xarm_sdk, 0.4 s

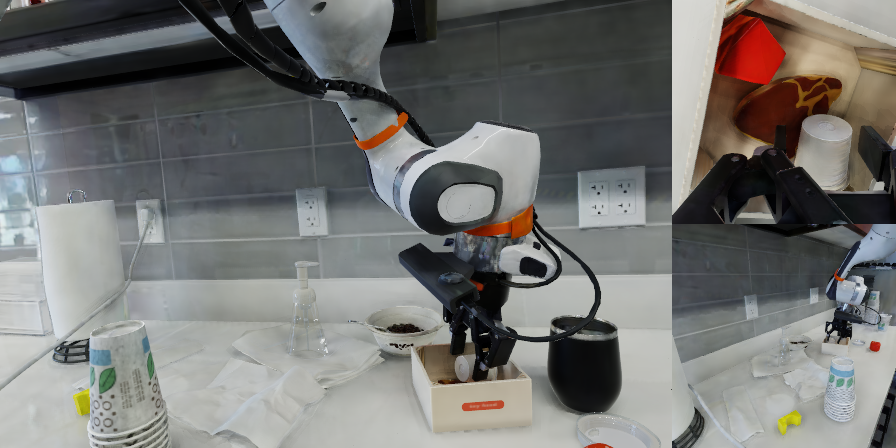R 579 -200 53, 18 20 -96, 71 65 26, 52. Camera -24 -301 334, 89 45 -10, 44 -89 -7
arm.set_servo_cartesian([579.0, -200.3, 53.4, 164.8, -1.4, 132.8])
arm.set_gripper_position(530)

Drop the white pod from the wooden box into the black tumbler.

arm.set_servo_cartesian([585.5, -202.9, 40.7, 165.0, 0.0, 132.6])
arm.set_gripper_position(529)
